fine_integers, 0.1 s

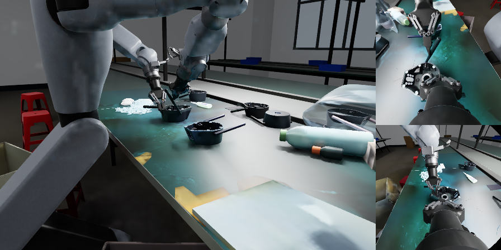R 411 131 117, 8 74 -67, 99 -10 1, 0. L 386 192 39, 2 -53 -85, -99 10 -9, 7. Camera -115 -945 343, 47 84 -28, 87 -49 0
41125,13065,11688,-18187,-16571,-8285,0,38639,19198,3911,18044,-20361,6100,683

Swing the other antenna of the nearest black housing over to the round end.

36954,13296,8832,-18079,-16579,-8109,0,38590,19153,3928,18021,-20368,6088,0
